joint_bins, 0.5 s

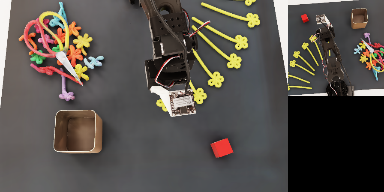R joints -12 19 -6 71 90, 236 58 49, 11 2 -99, 18 -98 0, 3. Camera 385 14 561, -24 -1 -97, -4 100 0

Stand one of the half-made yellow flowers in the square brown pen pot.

129 126 129 130 128 1
